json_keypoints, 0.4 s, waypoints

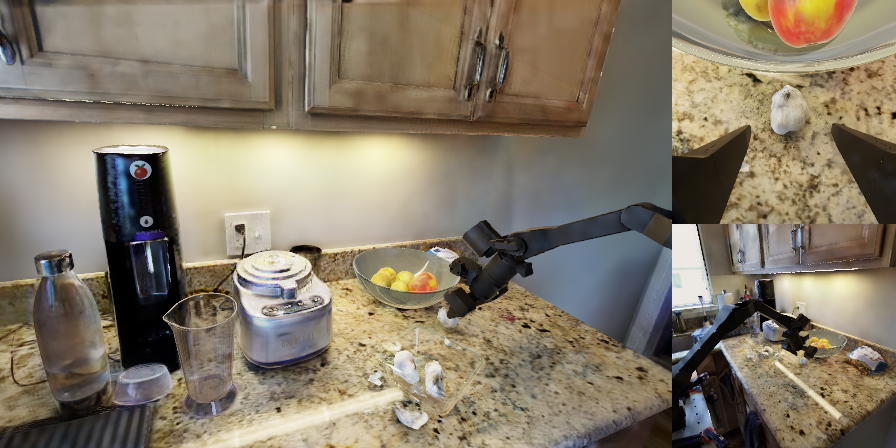R 568 132 59, 44 13 -89, 29 -96 0, 74. Camera 20 698 502, 88 -36 -31, -36 -93 5
{"arm": {"points": [514.8, 116.0, 165.7, 554.6, 177.2, 59.5, 581.6, 87.1, 59.3]}}

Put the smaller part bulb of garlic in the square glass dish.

{"arm": {"points": [536.5, 121.9, 124.2, 577.0, 182.9, 18.1, 602.8, 92.2, 17.7]}}
